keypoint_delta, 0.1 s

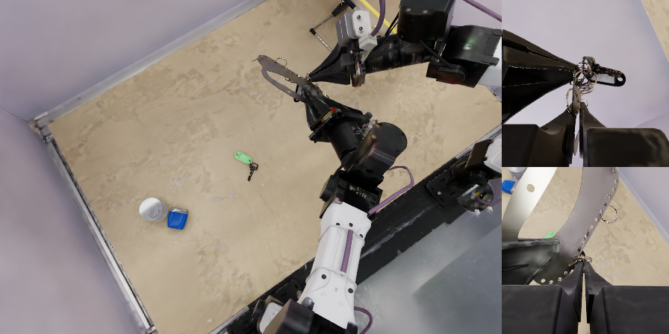R 124 549 323, -94 33 -4, -9 -15 98, 2. L 115 544 284, -29 24 93, -48 80 -35, 5. Camera 809, 0 97 24, 100 0 0

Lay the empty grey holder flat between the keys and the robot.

R501501501499498506500500497 L498501500497494500492501497
